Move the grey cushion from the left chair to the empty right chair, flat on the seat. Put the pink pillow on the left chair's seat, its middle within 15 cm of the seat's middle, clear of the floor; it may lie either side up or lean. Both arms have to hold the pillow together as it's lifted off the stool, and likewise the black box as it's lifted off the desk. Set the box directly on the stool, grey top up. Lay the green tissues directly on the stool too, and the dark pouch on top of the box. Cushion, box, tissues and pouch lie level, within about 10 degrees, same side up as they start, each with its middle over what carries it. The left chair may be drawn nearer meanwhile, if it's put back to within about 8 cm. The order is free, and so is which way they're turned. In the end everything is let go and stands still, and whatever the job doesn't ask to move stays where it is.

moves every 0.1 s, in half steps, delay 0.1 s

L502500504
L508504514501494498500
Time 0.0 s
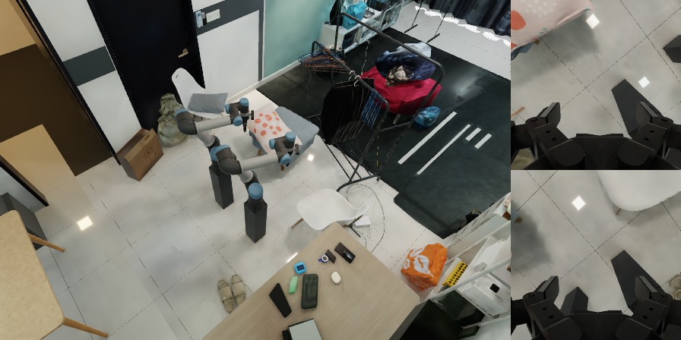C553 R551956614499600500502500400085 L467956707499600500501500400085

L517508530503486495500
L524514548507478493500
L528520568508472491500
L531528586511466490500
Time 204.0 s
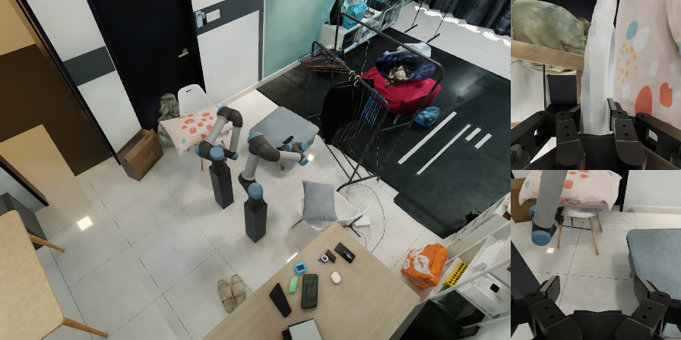C553 R544989686440557555568500574082 L366999772441500581500400501019

L504498527
L502498527
L502500527
L503500525
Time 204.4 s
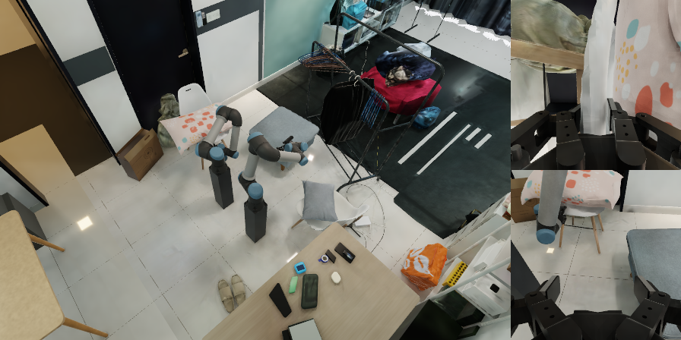C553 R544989686440557555568500574082 L367999777441500581500400501019

L504500527
L503498525
L502498527
L503498525
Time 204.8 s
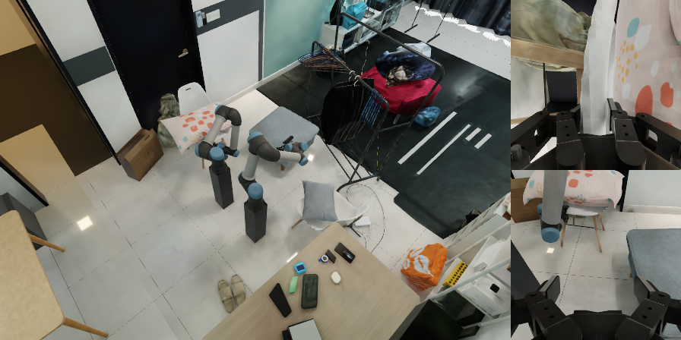C553 R544989686440557555568500574082 L367999781441501581500400501019

L503500525
L503500518
L501498517
L501498517
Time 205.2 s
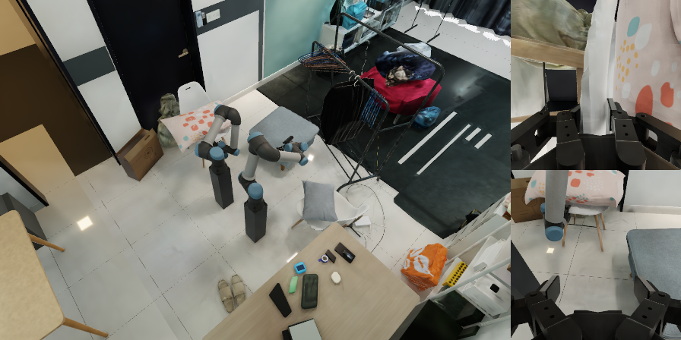C553 R544989686440557555568500574082 L368999784441501581500400501019

L500498519
L501500517
L501498517
L501498517
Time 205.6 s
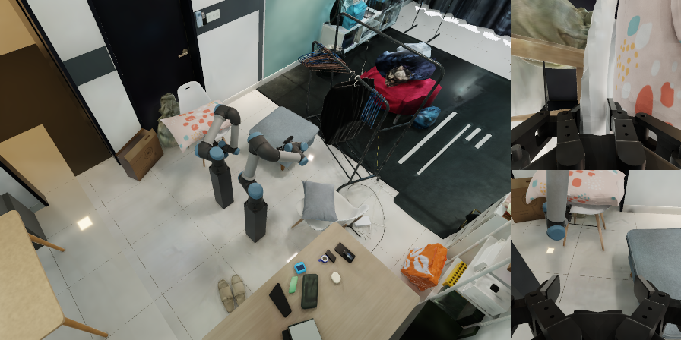C553 R544989686440557555568500574082 L368999787441501581500400501019

L500498514
L500498512
L500498512
L500498512
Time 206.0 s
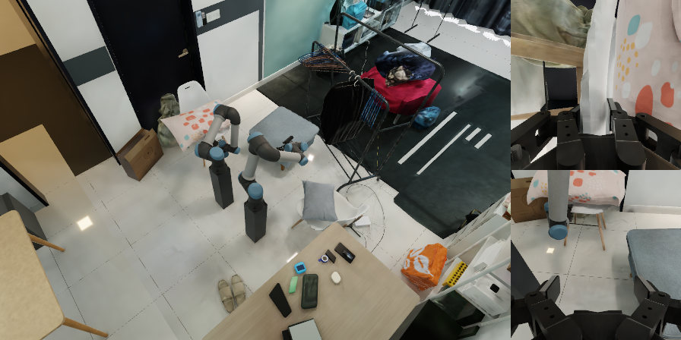C553 R544989686440557555568500574082 L369999789441501581500400501019

L500498512
L498498511
L498498511
L497498508
